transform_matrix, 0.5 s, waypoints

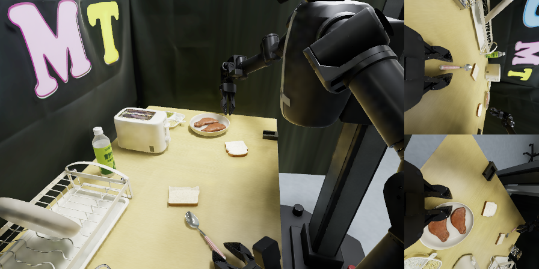R 313 -395 63, -14 59 -80, 83 51 23, 21. L 217 393 32, 70 -62 -35, -67 -75 0, 35. Camera 171 805 662, 20 -83 -52, -97 -23 0
right matrix: -0.544 0.827 -0.143 0.313 0.626 0.513 0.587 -0.395 0.558 0.230 -0.797 0.063; gripper: 0.021
left matrix: 0.263 -0.667 0.697 0.217 -0.233 -0.745 -0.625 0.393 0.936 0.002 -0.351 0.032; gripper: 0.035

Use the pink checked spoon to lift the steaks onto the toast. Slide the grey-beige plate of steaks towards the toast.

right matrix: -0.543 0.828 -0.140 0.310 0.627 0.511 0.588 -0.378 0.558 0.231 -0.797 0.040; gripper: 0.020
left matrix: 0.215 -0.661 0.719 0.234 -0.196 -0.751 -0.631 0.377 0.957 -0.005 -0.291 0.013; gripper: 0.036
